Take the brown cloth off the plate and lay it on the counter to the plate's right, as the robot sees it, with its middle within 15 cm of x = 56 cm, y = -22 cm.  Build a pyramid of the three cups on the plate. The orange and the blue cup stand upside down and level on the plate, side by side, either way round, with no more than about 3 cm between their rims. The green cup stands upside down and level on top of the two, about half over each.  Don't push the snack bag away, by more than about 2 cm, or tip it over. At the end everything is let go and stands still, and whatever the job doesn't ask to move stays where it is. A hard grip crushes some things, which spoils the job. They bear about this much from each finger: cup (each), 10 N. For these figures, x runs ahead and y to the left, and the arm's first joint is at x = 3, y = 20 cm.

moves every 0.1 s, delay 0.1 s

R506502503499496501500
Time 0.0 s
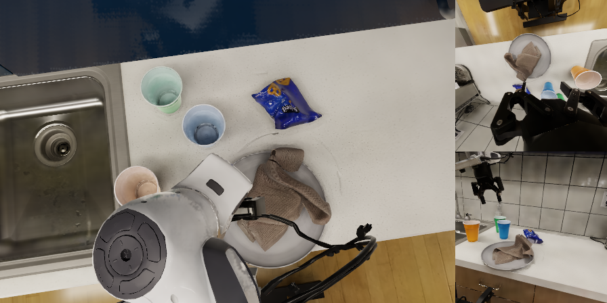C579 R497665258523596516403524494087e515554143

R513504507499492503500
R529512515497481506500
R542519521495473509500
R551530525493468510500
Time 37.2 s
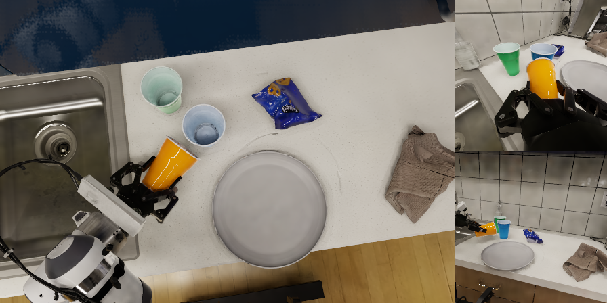C579 R466709281554543572580500440069e477581187

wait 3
R498494500499500501500
R496488499498500502500
R494474495494500505500
R493463490489500508500
R501461481482502515500
R510461474477505520500
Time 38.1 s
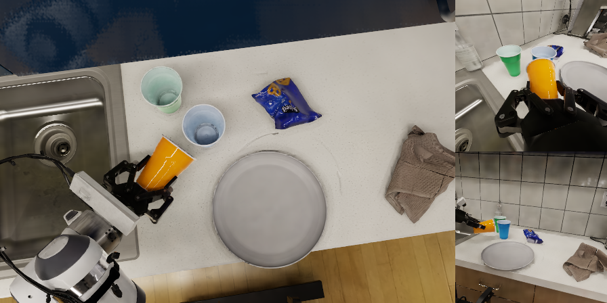C579 R464703280554549569579499439069e482576184

R523467466473510525500
R531472461472513528500
R535478459473516530500
R536482459475519531500
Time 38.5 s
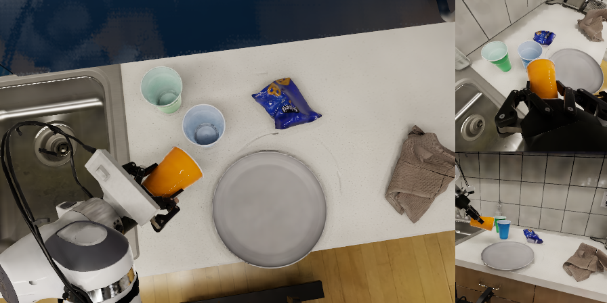C579 R470693271546577544570499429069e497565176

R536485462477520533500
R535487465479521535500
R537488471482523536500
R539488475485524536500
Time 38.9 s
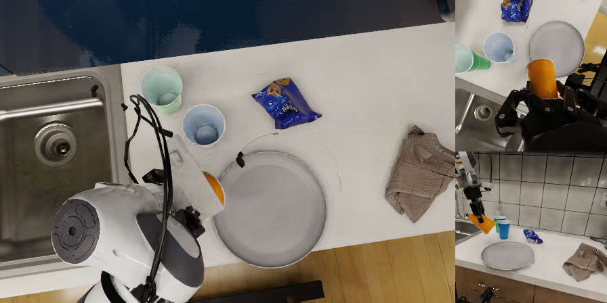C579 R482689260523597511552497415069e509558166

R540488480488525536500
R541489481490526536500
R541490484493526534500
R540490487495526533500
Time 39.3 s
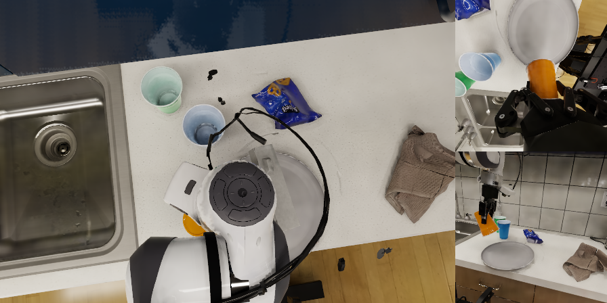C579 R494687253485599495527499404069e517556160

R534495493497523528500
R529499498498520523500
R523516506499517517500
R519532511500515514500
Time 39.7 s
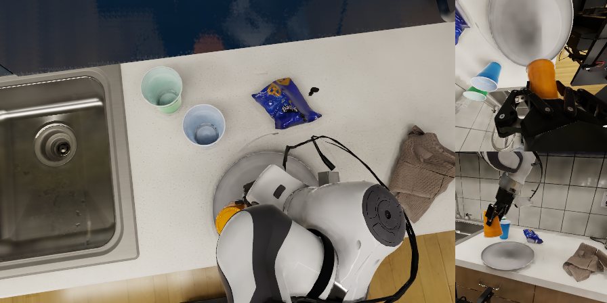C579 R504686251456590499504501400069e521556158

R516547516499512510500
R517557518499510506500
R517551519499507502500
R516541521499505500500
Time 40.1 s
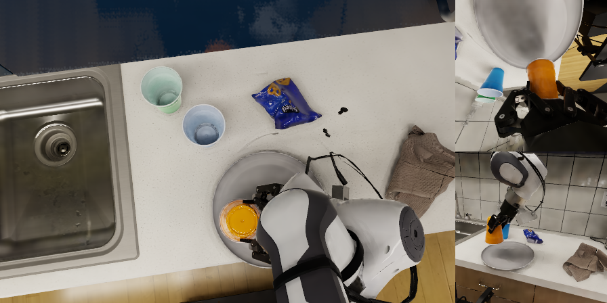C579 R506696252444583505491501400069e521558167

R514526519499503498500
R512515517
R511508513
R509505511
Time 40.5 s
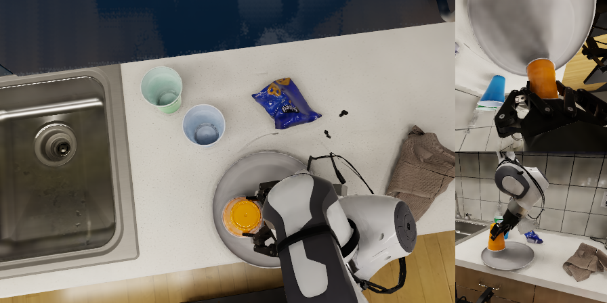C579 R507703254444582505489499401069e520561176

R509505509
R508505508
R507505505
R505504503
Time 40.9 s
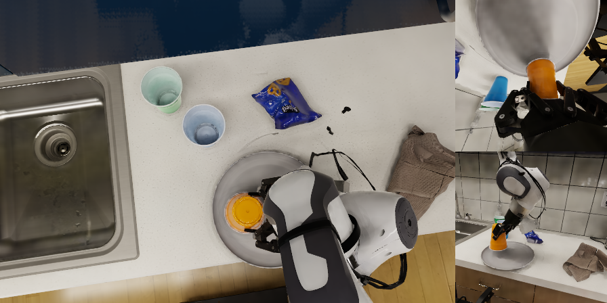C579 R509704256445583506489500401069e520561177

R503502501
hold
hold
R499498499
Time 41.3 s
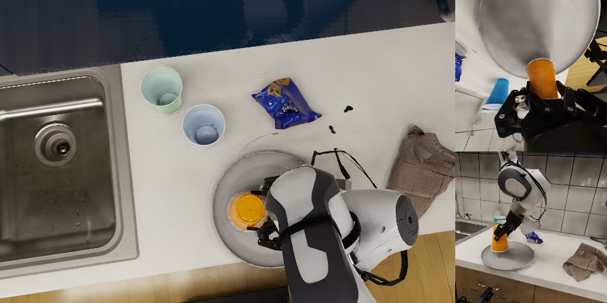C579 R510705257445583506488500401069e520562178

R498498499
R498498499
R498498499
R498498499
R498498499
R498498499
R499503499
R499509499
R500514499
R500519498
R501521498
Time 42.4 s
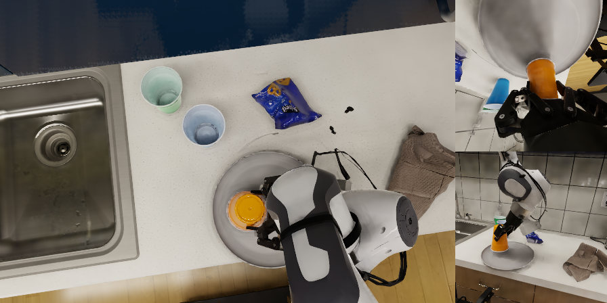C579 R510705257445583507487500401069e520562179

R501520499
R501515500
R500511501
R500508503
